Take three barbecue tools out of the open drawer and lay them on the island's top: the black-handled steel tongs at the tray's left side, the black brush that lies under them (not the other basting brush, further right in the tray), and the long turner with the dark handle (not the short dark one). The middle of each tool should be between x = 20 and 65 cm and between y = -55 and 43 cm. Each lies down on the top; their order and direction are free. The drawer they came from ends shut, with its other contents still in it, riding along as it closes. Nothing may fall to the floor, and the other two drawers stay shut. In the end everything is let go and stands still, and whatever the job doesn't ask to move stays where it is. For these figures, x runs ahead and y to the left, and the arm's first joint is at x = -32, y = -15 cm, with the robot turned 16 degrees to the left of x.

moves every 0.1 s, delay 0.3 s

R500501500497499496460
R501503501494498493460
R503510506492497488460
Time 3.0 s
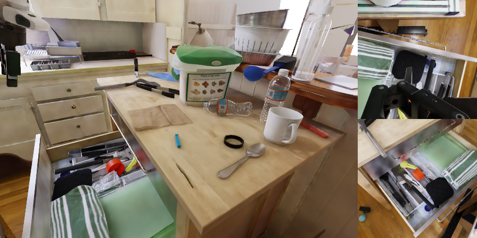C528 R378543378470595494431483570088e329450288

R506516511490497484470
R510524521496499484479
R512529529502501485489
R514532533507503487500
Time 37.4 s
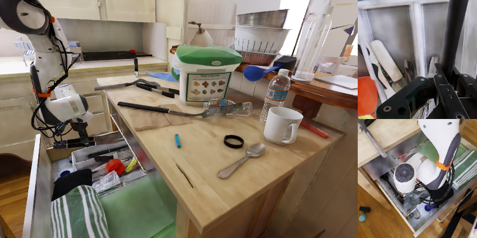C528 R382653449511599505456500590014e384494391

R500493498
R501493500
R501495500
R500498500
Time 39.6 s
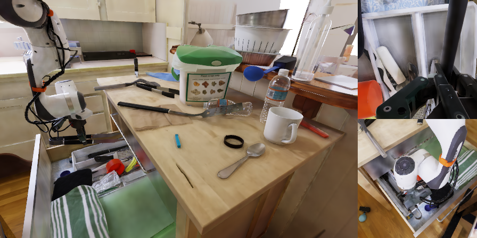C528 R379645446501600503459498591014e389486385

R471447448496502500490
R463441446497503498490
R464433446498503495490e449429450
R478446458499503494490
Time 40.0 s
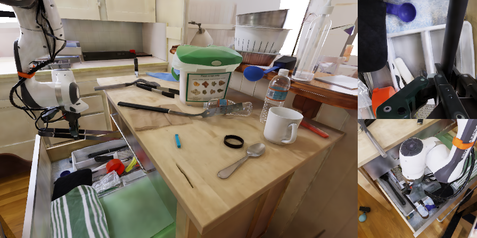C528 R374631435493600500463497593014e392472373

R482442459501504492490
R486437462502505491490
R484428461502506490490
R491419463503505487490
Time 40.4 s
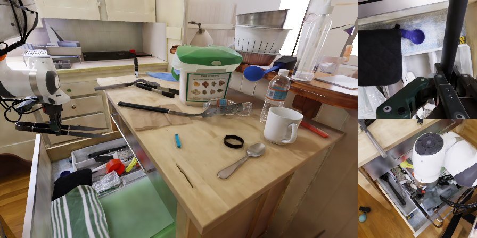C528 R363617424495600499464499593014e382458363

R502416462502504483490e355459389
R512436466501502483490e377474408
R517429472502502482490e383490399
R517420480503502482490
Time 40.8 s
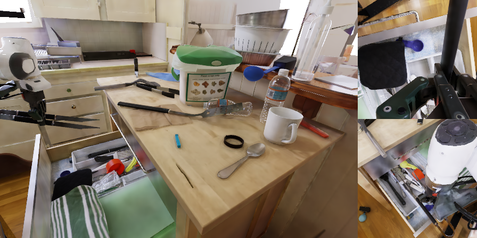C528 R355599419496600502470497595014e363446346

R523415493503501483490
R529413503503502484490
R537422516502501486490
R542430527501501489490
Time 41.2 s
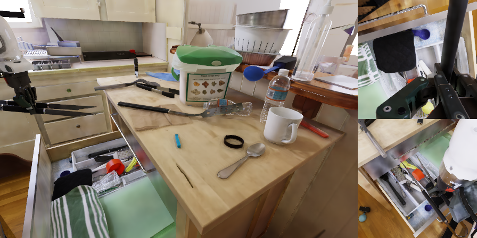C528 R357580414510599504472499596014e337442324

R542448532499499492490
R543463534497499494490
R541475534496499496490
R531485527496499497490
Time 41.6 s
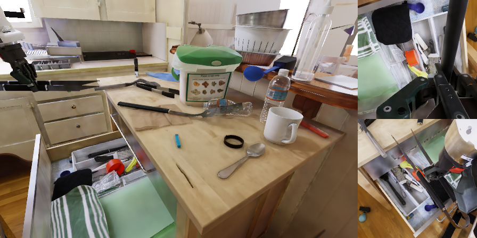C528 R366559421522597510473496596014e327445311

R528490530496498498490
R527492533496497498490
R530492539496496498490
R526493533496497499490
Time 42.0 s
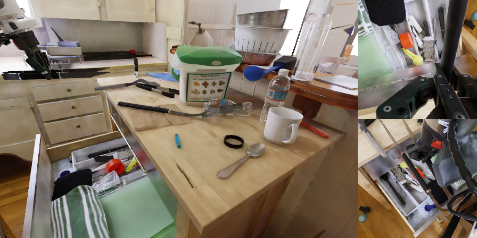C528 R375553429525596511472496596014e328444316

R527496536497497500490
R528498539497497500490
R530498543497497499490
R525498537
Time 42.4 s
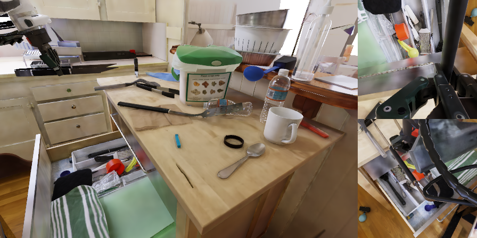C528 R382550439526596511468498595014e336442326

R525500539498498500490
R527501541498498500490
R530501544498498500490
R525501537
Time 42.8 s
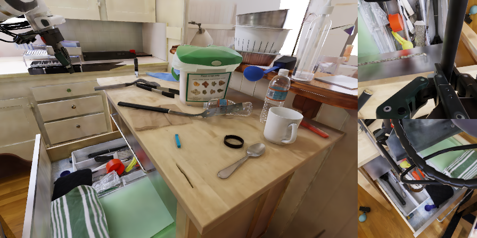C528 R389550448526596512463499593014e347441334

R527502539499499502490
R528503541499499501490
R532502544499498500490
R528502537
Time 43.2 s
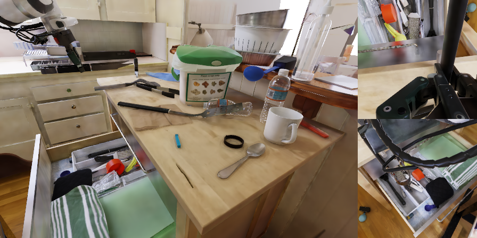C528 R395552458526596512460499591014e361443342

R528505538499499500490
R529506540498499500490
R531507544498498499490
R526505537
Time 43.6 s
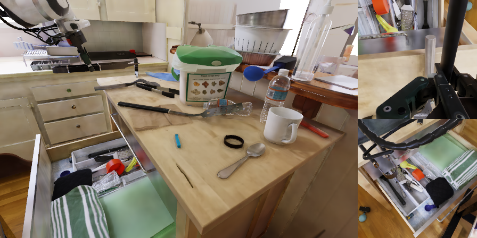C528 R402553468524596514456498590014e373448349

R527511538499499500490
R529515538499498499490
R532518540498497499490
R528515533498498499490
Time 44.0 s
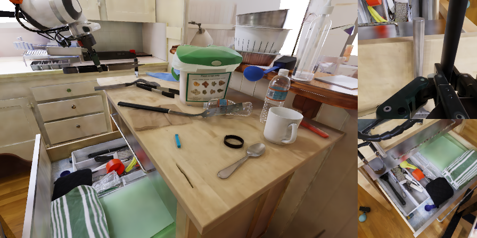C528 R407556478523596514453498588014e382454357

R525519528498498499490
R522521523
R521521519499499497490
R519518517499499497490
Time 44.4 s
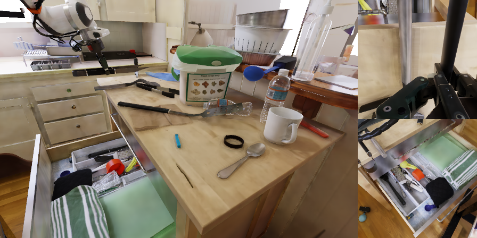C528 R412562487522597515451498587014e388462364

R517513515
R515509512
R514507510
R514506508
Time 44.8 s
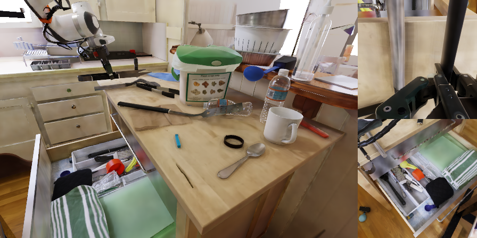C528 R414570491521597514450499586014e391467369

R513505508
R513505508
R513505507
R512505507
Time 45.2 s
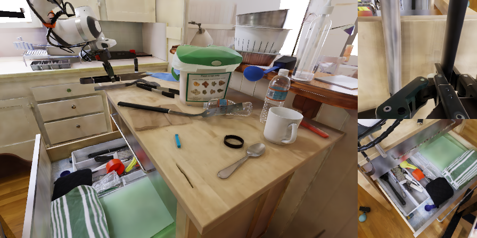C528 R415573492521597513449499586014e392470371

R512502506
R512499506
R512497506501501497490
R512496506501501497490
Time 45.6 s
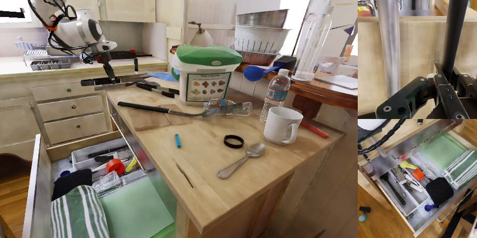C528 R415576492521597513449499586014e393471371

R512496506501501497490
R510497505
R506499503
R503500501
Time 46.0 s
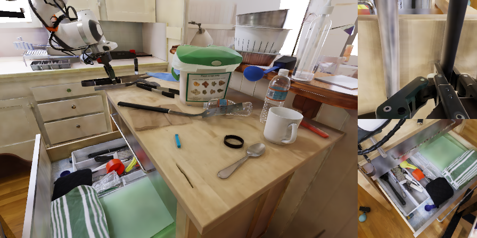C528 R416575492522597514448500586014e393471372

hold
hold
R499499498
R500499498
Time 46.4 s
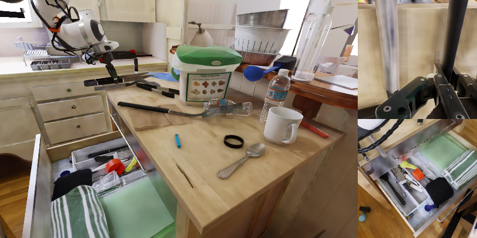C528 R418575494523596515449499586014e393472372

R500499498
R500499498
hold
hold
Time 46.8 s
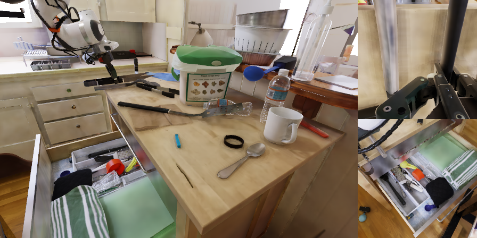C528 R418575494524596514449500586014e393472372

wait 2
R500499499500500500522
R500498499500500500522
R500498499500500500521
R499499498499500500513
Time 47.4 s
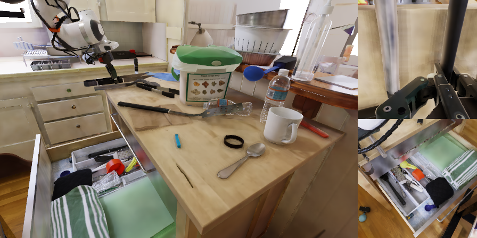C528 R418575494524596514449500586014e393472372

R498501497499500500505
R498502498
R492488495
R487475492
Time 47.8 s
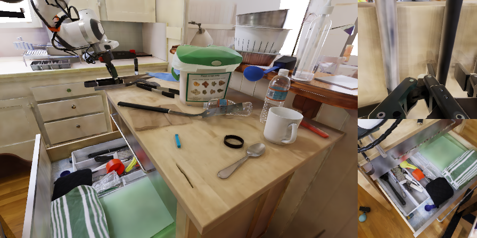C528 R418574494524596514450500586036e393472372

R472460481
R459451470
R454459461
R456471456
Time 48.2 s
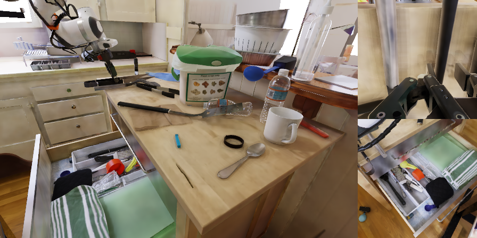C528 R417571494525596514449500586036e392470371

R460483455
R471493462
R472499464
R470503465
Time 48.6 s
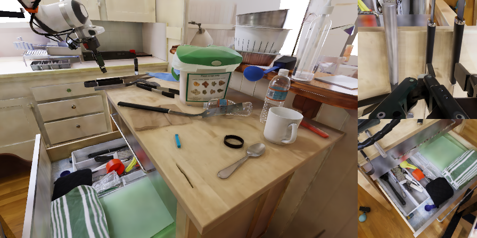C528 R402557487525596514449501586036e384459364

R466506464
R472505470
R473509469
R474514468503501501500
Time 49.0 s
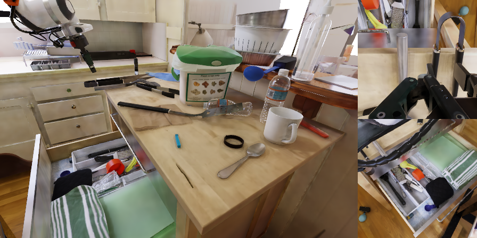C528 R393557478525596512449502586036e378453358

R472519465503501501500
R478517471
R481521472
R483526474
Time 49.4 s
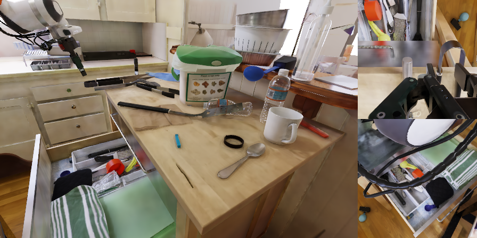C528 R384561470525596512449502586036e373449354

R482533474
R486528479
R488531483
R490535486
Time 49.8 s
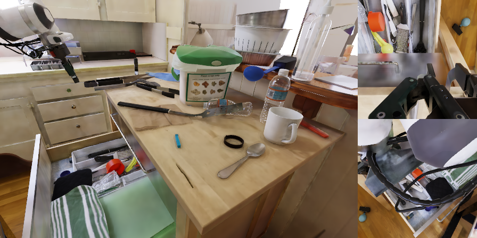C528 R378569462525596512450502587036e369447351

R490541486
R489537490502500502500
R489541493502500503500
R490544495502500503500
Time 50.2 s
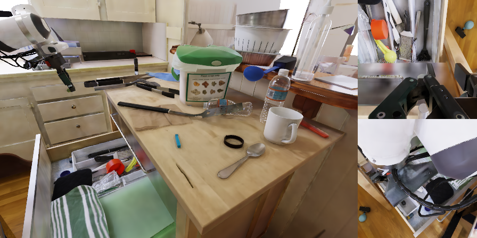C528 R376578456527596512450503587036e370448352

R491549496503500503500
R490543497502500503500
R491545498502500504500e513520527
R492547500502500504500
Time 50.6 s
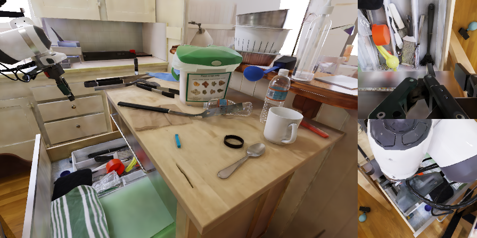C528 R375588452528595513451503587036e373451357

R493550501502499504500
R492543504501499504500
R494545507501500504500
R496548510501500504500
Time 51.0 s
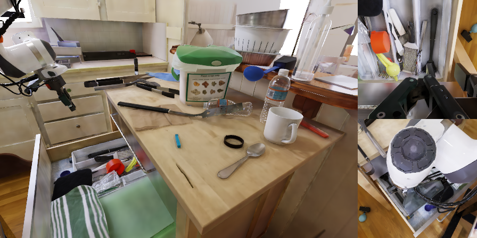C528 R375601449528595513452503587036e376455363

R497553511502500505500
R495546510501499505500
R497549511501499506500
R498550514501500506500
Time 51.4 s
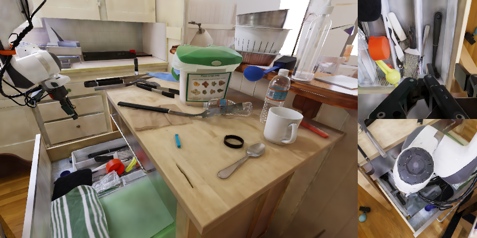C528 R376612449528595512452503588036e380462370

R500553516501500506500
R498546515501500506500
R499547517500499506500
R501549519500499507500
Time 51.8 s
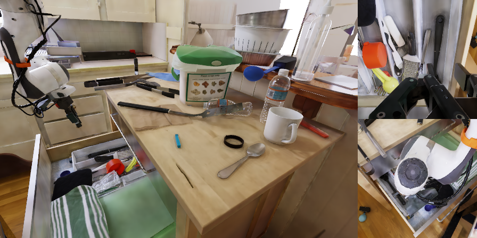C528 R378622450527596512452503588036e383469376

R503552521500499507500
R501545519500498506500e509543521
R501548519500498506500e508545520
R501547518500497506500
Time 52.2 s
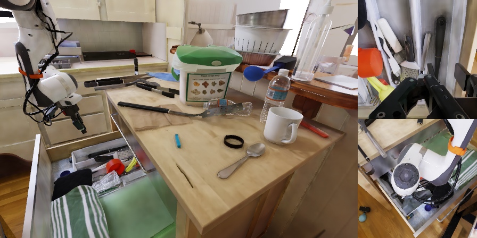C528 R381635454524596510454503589036e387480382

R501546518500497506500
R500543517500498506500
R498536514500498506500
R496531511500498506500
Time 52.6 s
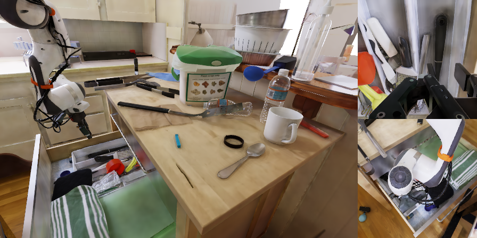C528 R385645457523597509454503589036e390490387

R495527509500498506500
R494524507501499505500
R494522506501499505500
R494521505501499505500
